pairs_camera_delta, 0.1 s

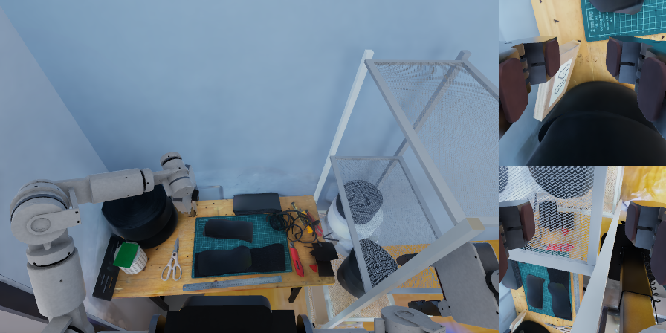R 459 334 741, -2 41 91, 2 91 -41, 101. L -259 185 1192, -3 45 89, -11 88 -45, 60. Camera 1195, 1 -64 -77

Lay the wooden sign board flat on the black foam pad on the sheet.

R: position x=-1 y=-2 z=+0 rotation rx=+0.1 ry=+0.0 rz=+0.1 | L: position x=-7 y=-7 z=+7 rotation rx=-0.1 ry=+0.9 rz=+1.7 grip=-1
